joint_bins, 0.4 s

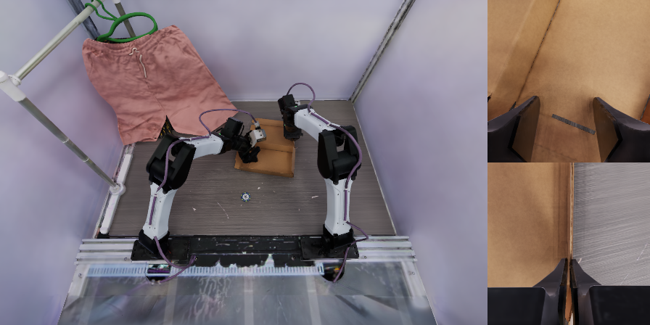R joints 15 127 98 -41 21 15, 472 -228 46, 42 -25 -87, -12 -97 23, 1. L joints -33 129 85 -4 35 30, 403 -51 21, 16 -78 -61, -98 -22 3, 55. Camera -116 -7 855, 49 1 -87, -1 -100 -1

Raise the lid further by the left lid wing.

129 127 126 130 128 128 113 128 127 127 129 127 126 155
